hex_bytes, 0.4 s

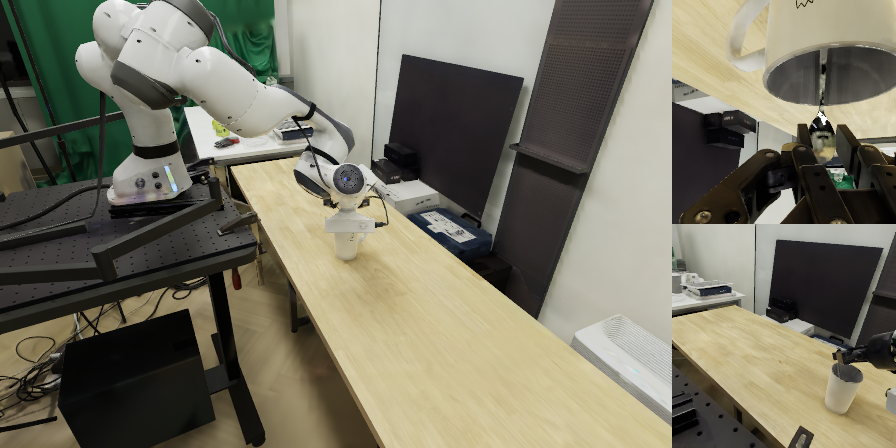R 30 527 1050, 1 60 80, -100 0 1, 22. Camera 685, 0 49 87, 100 0 0

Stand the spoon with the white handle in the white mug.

80A80F80D8027F47F875C
